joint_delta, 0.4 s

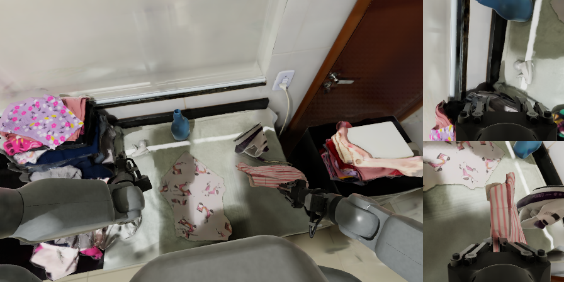R joints -33 -48 -31 143 44 -1 -13, 301 -316 168, 52 25 -82, 84 -31 45, 11. L joints 96 76 -47 -133 -104 28 -46, 492 216 217, 78 17 -60, -58 -12 -80, 48. Camera 104 -32 958, 47 -9 -88, -18 -98 0

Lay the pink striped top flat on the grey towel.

R423604427512395429606489 L500500500500500500500501
